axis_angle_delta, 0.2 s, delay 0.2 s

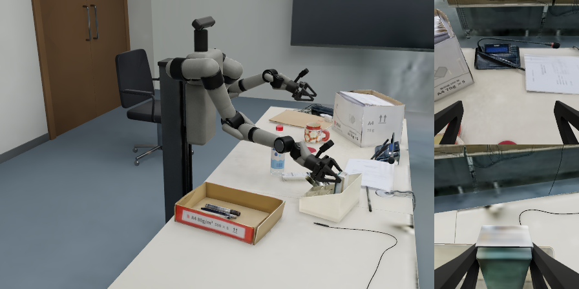R 688 -309 153, 93 -22 -30, -23 -97 0, 46. L 479 335 282, 93 1 -37, 1 -100 0, 89. Base. Camera 798 -1948 858, -32 88 -34, 94 34 0

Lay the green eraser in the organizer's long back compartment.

right position: -0.3 0.1 -4.2; rotation: 0.18 0.98 0.08 0.8; gripper: 3.6
left position: 0.0 0.0 0.0; rotation: 0.76 -0.65 -0.04 0.1
base: 0.0 0.0 0.0
